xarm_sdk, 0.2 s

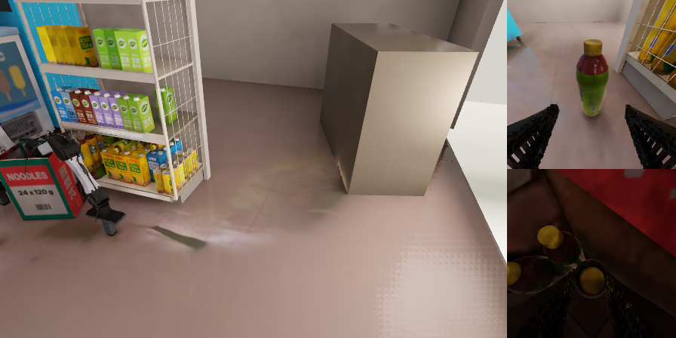R 120 105 123, 28 59 -76, 90 -43 0, 46. L 377 323 69, 90 -23 -38, -25 -97 0, 93. Camera -907 -1571 1074, 80 27 -53, 32 -95 0
right.set_servo_cartesian([120.3, 104.7, 123.1, 179.9, -40.7, 64.5])
right.set_gripper_position(417)
left.set_servo_cartesian([377.4, 323.0, 69.0, 180.0, -67.8, -14.6])
left.set_gripper_position(845)

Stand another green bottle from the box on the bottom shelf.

right.set_servo_cartesian([120.4, 105.1, 123.1, 179.9, -40.8, 64.5])
right.set_gripper_position(319)
left.set_servo_cartesian([377.2, 323.0, 68.9, 179.9, -67.8, -14.5])
left.set_gripper_position(850)
